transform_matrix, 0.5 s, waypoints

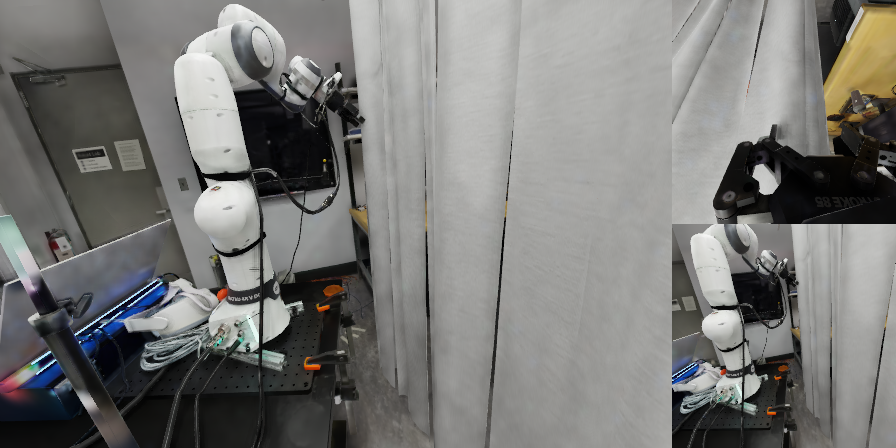R 332 580 566, 69 15 -71, -26 97 -4, 87. Camera 295 -533 468, -11 95 -28, 99 7 -13
matrix: -0.681 -0.255 0.687 0.332 -0.207 0.966 0.154 0.580 -0.703 -0.037 -0.710 0.566; gripper: 0.087

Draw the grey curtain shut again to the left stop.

matrix: -0.683 -0.264 0.681 0.340 -0.187 0.965 0.187 0.568 -0.706 0.000 -0.708 0.571
